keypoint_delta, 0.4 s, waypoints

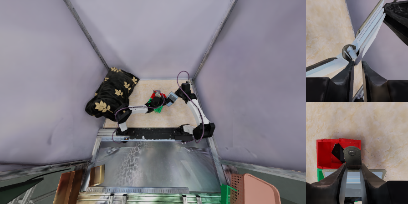R 215 725 510, -3 63 78, 80 49 -36, 20. L 138 771 445, 76 21 61, 44 -86 -25, 12. Camera 972, -3 87 49, 100 4 0

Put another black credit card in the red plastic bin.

R501500501519509493487490507 L503501504499508500503500497
